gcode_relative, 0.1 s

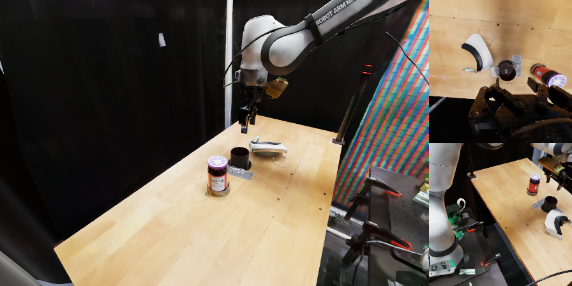R 641 112 186, 0 -2 -100, -17 98 -2, 79. Camera 351 655 486, 56 -65 -52, -77 -64 -1

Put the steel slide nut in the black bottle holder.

G91 G1 X0.1 Y0.1 Z-0.7 A-0.2 B0.0 C0.2 S88.4
